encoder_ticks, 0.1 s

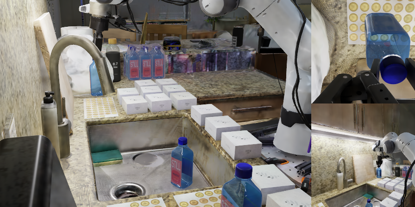R joints -38 45 -18 -57 19 107 -43, 540 -574 199, 14 -2 -99, 18 98 0, 30. Camera 875 772 459, -39 -87 -32, -91 41 0
1615,2565,1840,1397,2267,3264,1553,30

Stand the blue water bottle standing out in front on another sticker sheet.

1617,2562,1841,1386,2266,3271,1554,10
